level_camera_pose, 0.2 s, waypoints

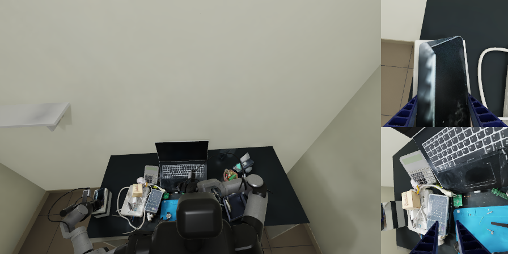R -92 1069 455, -53 70 49, 79 62 -4, 26. L -674 1190 412, -11 77 63, 98 -1 19, 66. Camera 1313, -1 73 68, 100 2 0
R477767364447570549579562496026 L331798353489577563598499519066

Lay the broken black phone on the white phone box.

R477767364447570548579562496026 L331798353488577563598499519056
